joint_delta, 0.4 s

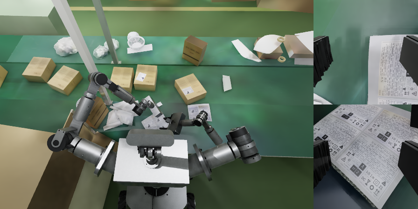R joints 113 -87 -103 -111 42 79 -20, 270 -50 84, 24 67 -71, 94 -33 0, 72. L joints -27 87 36 -99 -76 36 -73, 384 -3 90, 32 -22 -92, -82 -55 -16, 72. Camera -190 -36 1198, 48 3 -87, 4 -100 -2

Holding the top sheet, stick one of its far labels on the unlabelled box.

L480514515454524491467499
